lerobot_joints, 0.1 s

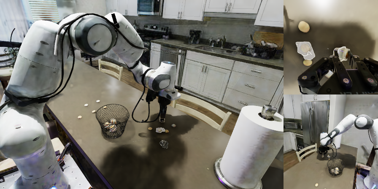R joints -7 29 1 -110 -1 138 49, 624 -61 23, -1 0 -100, 80 60 -1, 25. Camera -11 -507 590, 63 62 -47, 72 -70 4
{"j1.pos": -7.0, "j2.pos": 28.8, "j3.pos": 1.5, "j4.pos": -109.8, "j5.pos": -1.2, "j6.pos": 138.2, "j7.pos": 49.5, "grip.pos": 28}

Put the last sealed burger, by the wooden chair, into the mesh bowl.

{"j1.pos": -7.3, "j2.pos": 28.4, "j3.pos": 1.8, "j4.pos": -109.7, "j5.pos": -1.0, "j6.pos": 137.8, "j7.pos": 49.1, "grip.pos": 14}
